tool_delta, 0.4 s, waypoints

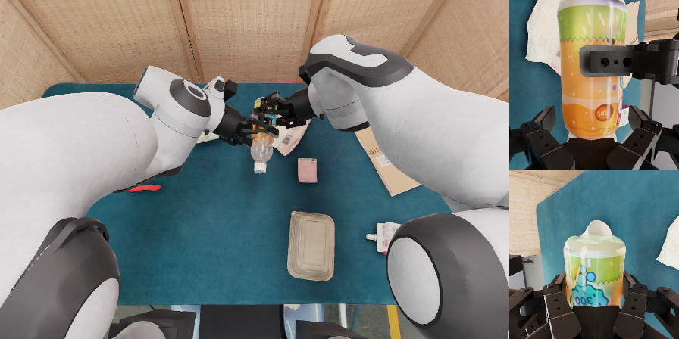R 31 697 415, -77 64 7, 64 77 -5, 57. L 29 700 353, 76 64 -6, 64 -77 -5, 85. Camera 864, 1 93 36, 100 -1 0

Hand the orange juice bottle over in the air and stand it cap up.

R500500500500500500460 L499501498500500500456
